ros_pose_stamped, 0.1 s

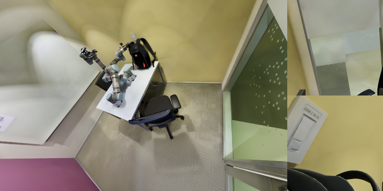R 87 633 473, 69 72 8, 60 -62 51, 87. L -92 104 684, 99 9 -14, 7 -98 -16, 87. Camera 1160 -546 978, -56 37 -74, 82 39 -42
right_pose: {position: {x: 0.0875, y: 0.6334, z: 0.4734}, orientation: {x: -0.530, y: -0.424, z: -0.727, w: 0.101}}
right_gripper: {position: 0.0869}
left_pose: {position: {x: -0.0915, y: 0.1036, z: 0.6836}, orientation: {x: -0.755, y: 0.028, z: -0.650, w: 0.084}}
left_gripper: {position: 0.0874}

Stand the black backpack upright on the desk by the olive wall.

right_pose: {position: {x: 0.0687, y: 0.6409, z: 0.4658}, orientation: {x: -0.534, y: -0.428, z: -0.721, w: 0.111}}
right_gripper: {position: 0.0875}
left_pose: {position: {x: -0.0918, y: 0.1036, z: 0.6836}, orientation: {x: -0.754, y: 0.028, z: -0.650, w: 0.083}}
